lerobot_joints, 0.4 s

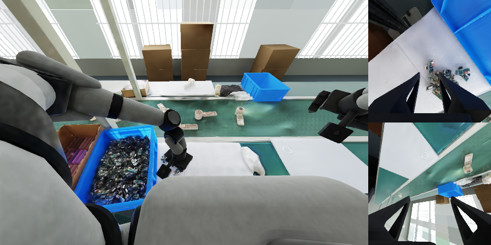R joints 59 76 113 -127 2 -47 -99, 337 -429 298, 42 -41 -81, 71 71 0, 89. L joints -76 39 -101 -111 -53 -47 -48, 268 91 46, -14 10 -99, 56 83 0, 41. Torso joints 608. Base. Camera 64 61 553, 69 0 -72, 0 -100 0
{"right_j1.pos": 59.2, "right_j2.pos": 76.3, "right_j3.pos": 113.0, "right_j4.pos": -126.9, "right_j5.pos": 1.9, "right_j6.pos": -47.4, "right_j7.pos": -99.5, "right_grip.pos": 99, "left_j1.pos": -76.5, "left_j2.pos": 39.2, "left_j3.pos": -101.0, "left_j4.pos": -110.8, "left_j5.pos": -52.6, "left_j6.pos": -47.3, "left_j7.pos": -47.7, "left_grip.pos": 46, "t1.pos": 608.2, "forward.pos": 0.0, "left.pos": 0.0, "turn_left.pos": 0.0}

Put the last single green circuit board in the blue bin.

{"right_j1.pos": 59.2, "right_j2.pos": 76.3, "right_j3.pos": 113.0, "right_j4.pos": -126.9, "right_j5.pos": 1.9, "right_j6.pos": -47.4, "right_j7.pos": -99.5, "right_grip.pos": 99, "left_j1.pos": -74.4, "left_j2.pos": 38.6, "left_j3.pos": -101.6, "left_j4.pos": -109.7, "left_j5.pos": -54.8, "left_j6.pos": -46.6, "left_j7.pos": -47.8, "left_grip.pos": 47, "t1.pos": 608.2, "forward.pos": 0.0, "left.pos": 0.0, "turn_left.pos": 0.0}
